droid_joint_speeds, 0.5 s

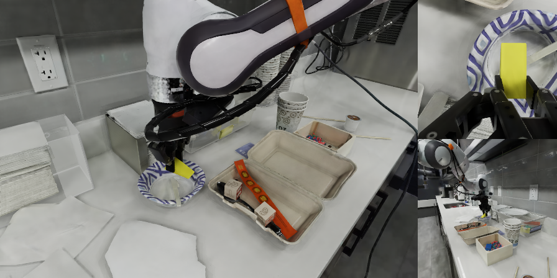R joints -1 41 21 -82 -19 122 19, 703 183 71, 2 -2 -100, -10 99 -2, 29. Camera 405 528 422, 44 -72 -53, -84 -54 4

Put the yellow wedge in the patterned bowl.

[-0.01, 0.04, 0.00, -0.02, -0.02, 0.06, 0.02, 1.00]
